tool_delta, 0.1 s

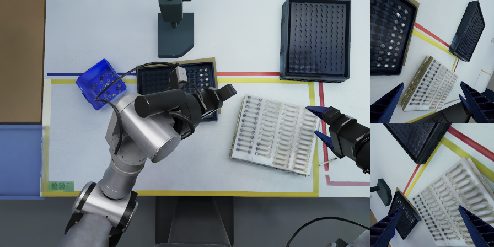R 352 606 34, -23 82 53, 53 56 -64, 103. L 80 589 90, 56 77 32, 67 -64 37, 103. Camera 765, -3 100 4, 100 3 0

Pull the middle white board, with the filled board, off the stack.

R505519497495494517500 L480505519506492487500
